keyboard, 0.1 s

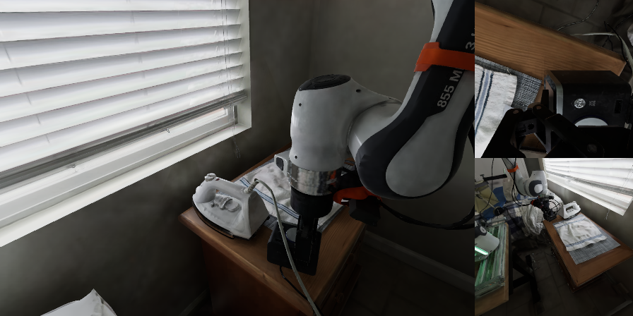R 121 420 358, -1 100 -1, -38 -1 -93, 77. Camera 482, -2 48 88, 100 5 0

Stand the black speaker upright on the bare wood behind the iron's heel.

> f3 x40
